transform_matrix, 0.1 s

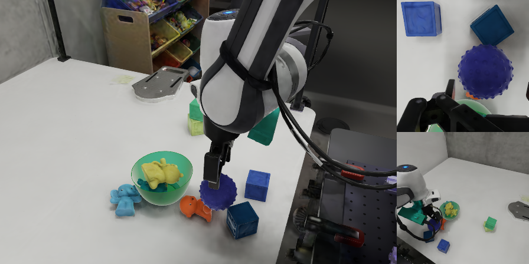R 415 16 144, 0 -1 -100, -5 100 -1, 87. Camera 259 519 640, 31 -75 -59, -93 -38 0
matrix: -0.999 -0.052 -0.002 0.415 -0.052 0.999 -0.011 0.016 0.003 -0.011 -1.000 0.144; gripper: 0.087

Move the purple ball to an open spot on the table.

matrix: -0.999 -0.052 -0.002 0.416 -0.052 0.999 -0.013 0.015 0.003 -0.012 -1.000 0.142; gripper: 0.088
